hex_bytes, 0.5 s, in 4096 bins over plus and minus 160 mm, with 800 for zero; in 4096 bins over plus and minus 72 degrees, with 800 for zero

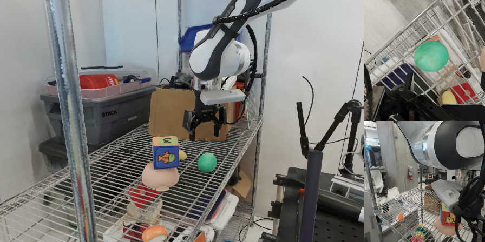R 75 348 863, -2 100 1, -90 -1 -44, 88. Camera 469, 0 31 95, 100 0 0

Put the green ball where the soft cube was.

8007FC8117F9805803002
